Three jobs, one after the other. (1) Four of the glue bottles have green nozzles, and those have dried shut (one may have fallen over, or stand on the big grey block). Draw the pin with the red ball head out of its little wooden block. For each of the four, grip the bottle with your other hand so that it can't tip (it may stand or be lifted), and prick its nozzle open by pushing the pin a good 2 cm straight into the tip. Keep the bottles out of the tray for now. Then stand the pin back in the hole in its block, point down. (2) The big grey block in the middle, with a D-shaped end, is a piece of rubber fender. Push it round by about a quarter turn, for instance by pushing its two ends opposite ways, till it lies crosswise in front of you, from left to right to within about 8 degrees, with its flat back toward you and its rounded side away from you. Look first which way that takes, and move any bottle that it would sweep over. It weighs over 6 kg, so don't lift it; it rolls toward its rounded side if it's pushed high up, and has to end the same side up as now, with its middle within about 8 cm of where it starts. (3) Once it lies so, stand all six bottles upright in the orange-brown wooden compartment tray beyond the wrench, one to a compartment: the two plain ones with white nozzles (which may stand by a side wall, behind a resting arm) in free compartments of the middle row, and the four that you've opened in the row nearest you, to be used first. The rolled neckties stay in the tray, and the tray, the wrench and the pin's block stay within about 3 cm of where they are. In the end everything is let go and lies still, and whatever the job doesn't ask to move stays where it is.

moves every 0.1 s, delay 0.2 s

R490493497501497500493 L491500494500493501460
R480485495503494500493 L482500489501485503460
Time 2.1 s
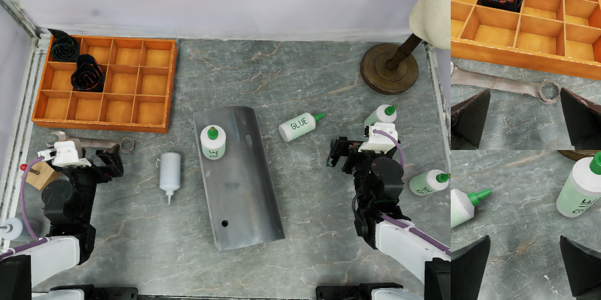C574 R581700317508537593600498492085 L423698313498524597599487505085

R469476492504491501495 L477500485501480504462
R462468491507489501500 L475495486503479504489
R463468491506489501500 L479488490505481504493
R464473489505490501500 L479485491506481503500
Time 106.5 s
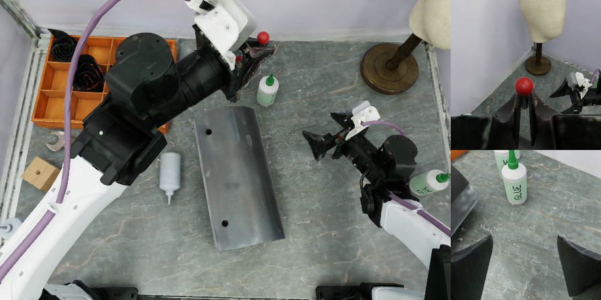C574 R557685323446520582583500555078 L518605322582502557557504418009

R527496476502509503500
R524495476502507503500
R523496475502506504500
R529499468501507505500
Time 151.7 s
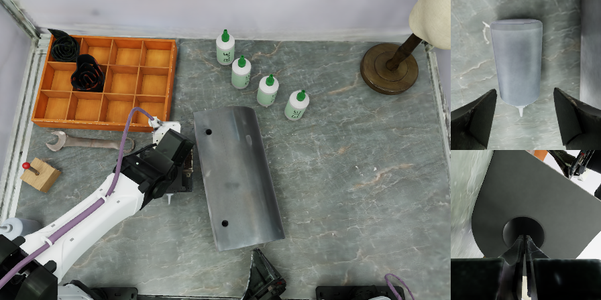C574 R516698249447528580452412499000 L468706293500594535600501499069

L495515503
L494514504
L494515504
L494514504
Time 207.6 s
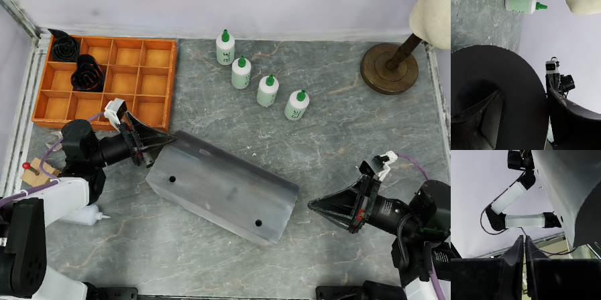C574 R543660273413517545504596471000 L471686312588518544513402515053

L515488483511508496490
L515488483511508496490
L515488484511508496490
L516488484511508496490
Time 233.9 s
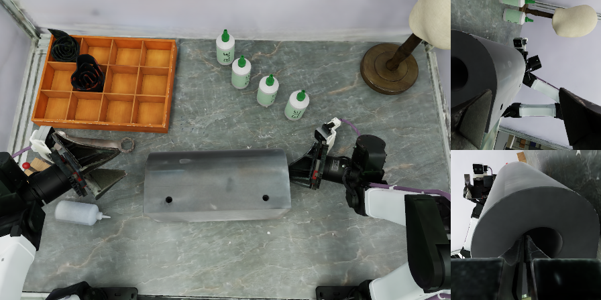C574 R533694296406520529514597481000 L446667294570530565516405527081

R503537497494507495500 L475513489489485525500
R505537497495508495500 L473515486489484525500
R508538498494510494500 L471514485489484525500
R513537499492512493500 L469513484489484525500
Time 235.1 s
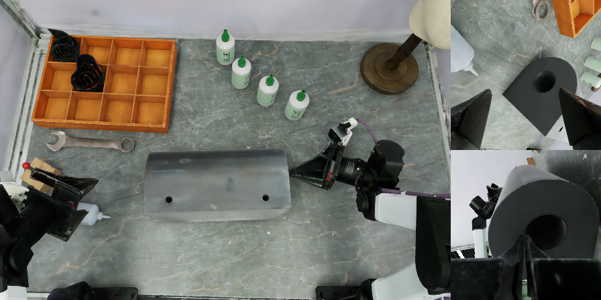C574 R540685296407512536509599491000 L424681278506579561545443569081

R515523509493517482500 L467502485492489521500
R514537514493520477500 L465503484492488522500
R516543517495523472500 L460505482491486524500
R517542518499523468500 L456507481490485525500
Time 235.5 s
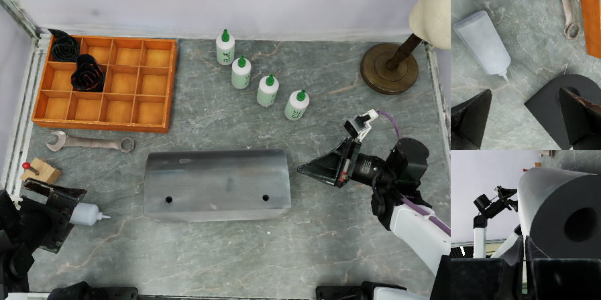C574 R542675295409514540515599499000 L416685273487584553545458578081

R521540520501524466500 L453511480489484526500
R524541521500523465500 L452515479487484526500
R528537521500523465500 L450515480487483526500
R534533523500523464500 L448512483489483527500
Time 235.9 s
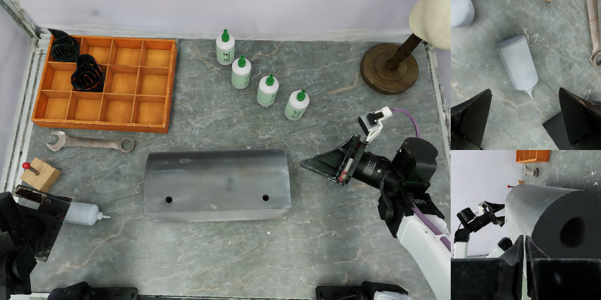C574 R544672298419523554533594510000 L406689267465584541542475587081

R539528524500523463500 L447508486491484527500
R543524524500522462500 L448506487492484527500
R547521523499522462500 L459500493495488522500
R550520522498521463500 L471493498499492517500
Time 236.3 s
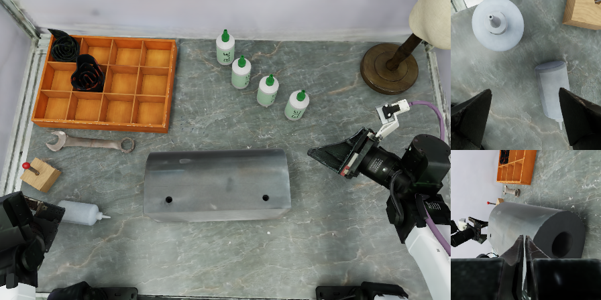C574 R549664303432530567554583518000 L395696262446580524534495594081

R545529516494519469500 L480489501501495512500
R547530516494520469500 L485490501502496509500
R549529516495520467500 L488491500501496508500
R552523519497522465500 L489492500501496507500
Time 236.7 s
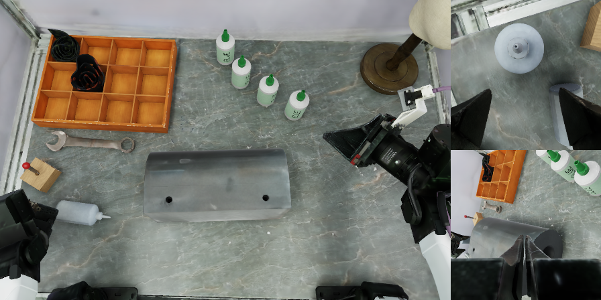C574 R554657307443533575568570522000 L391696261438576520530500595081

R555516520500522463500 L491493499501497506500
R555519519500523462500 L494495499501497504500
R554523517500523462500 L497497500
R546530513496520469500
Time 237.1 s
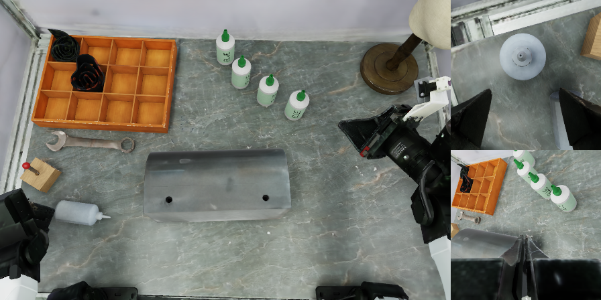C574 R561650311457535583582553521000 L388695261434573519528501596081

R545531512496520470500
R544529512496520471500
R543527512497520472500
R539526510496518476500
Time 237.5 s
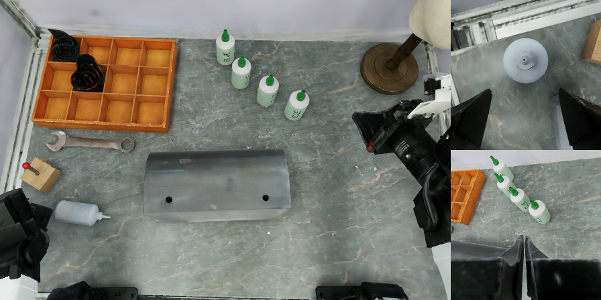C574 R566647314469534589592535518000 L387694261432571518527502596081

R539524511496518477500
R538524511496518478500
R538523511497517478500
R538521511497517479500
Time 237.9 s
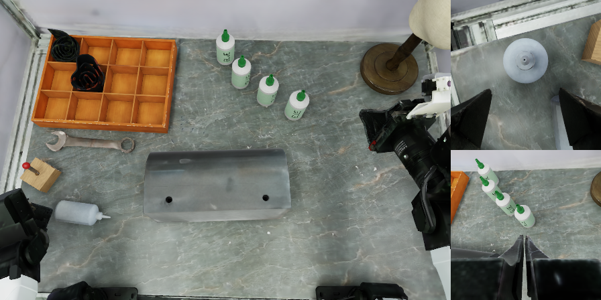C574 R569647315478533592596522515000 L387694261432571518527501596081

R538521511498518479500
R536522510497518480500
R534525508495517483500
R532528507493516485500
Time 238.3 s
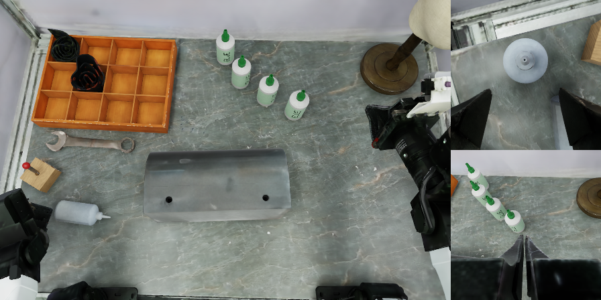C574 R571645316483530594598514514000 L387694261432571518526501596081

R531531506492516487500
R530532505491515488500
R530532505491515488500
R529532505491515488500
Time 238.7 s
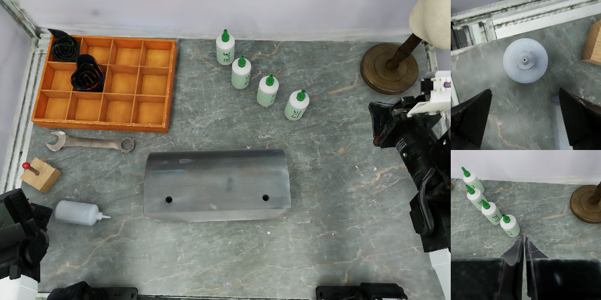C574 R572643317485528595599510513000 L387694261432571518526501596081

R528532505491515489500
R526529504492514491500
R523523501493513493500
R520513499496512495500
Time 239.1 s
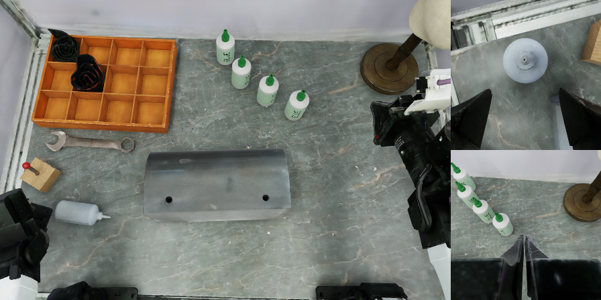C574 R574647318489531594599504510000 L388694261432571518526501596081

R516505498498510497500
R512503498499508498500
R509503498499506499500
R506502498499504500500
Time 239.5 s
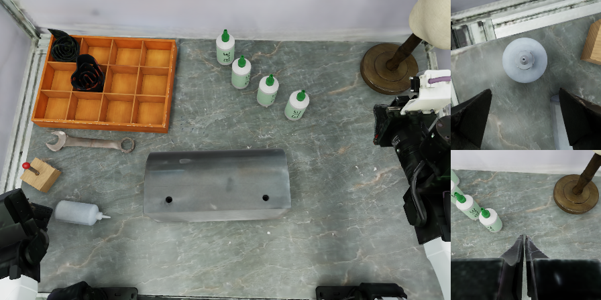C574 R578651319498535594600500503000 L388694261432571518527501596081

R502500498
hold
R499498499
R498498500
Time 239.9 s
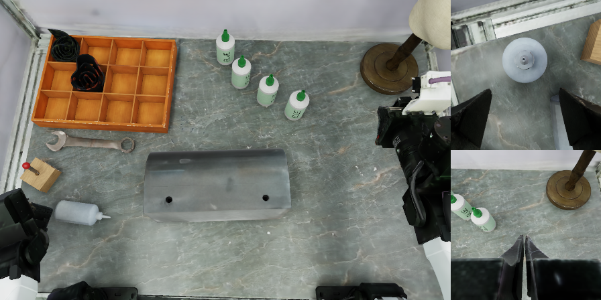C574 R580652318502536593600498499000 L388694261432571518527501596081

R498497500
R498497500
R498497500
R498497500
R498497500
R499498500
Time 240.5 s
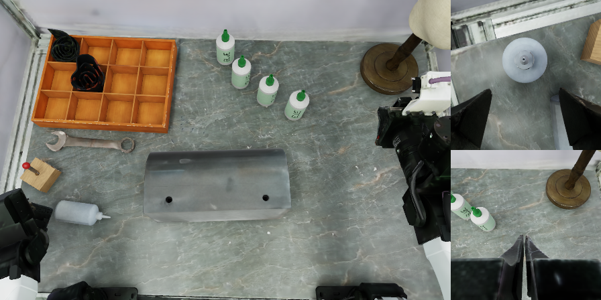C574 R580652318502536593600499498000 L388694261432571518527501596081

R499498500
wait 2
L497502501
L494505502
L492508504
L491510505
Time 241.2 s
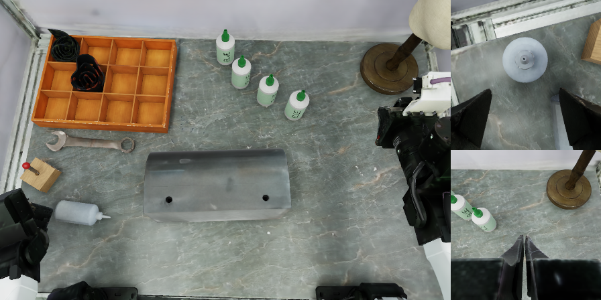C574 R580651318502536593600499499000 L388694261433572518526501596081

L491513506
L491513507
L490512508
L490512508500503501500
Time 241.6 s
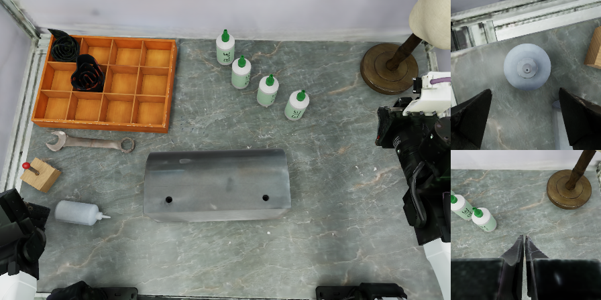C574 R580651318501536593600499499000 L385697261433572516525501597081

L490511508501503501500
L490511507501503501500
L490511507501503501500
L490511508501503501500
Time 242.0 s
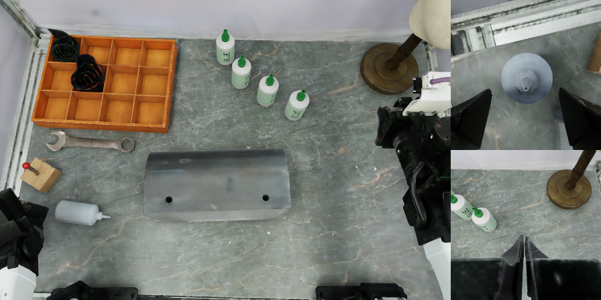C574 R580651318501536593600499499000 L383699262433572516525502597081

L493509507501503501500
L493508507501503501500
L493507506
L493508505
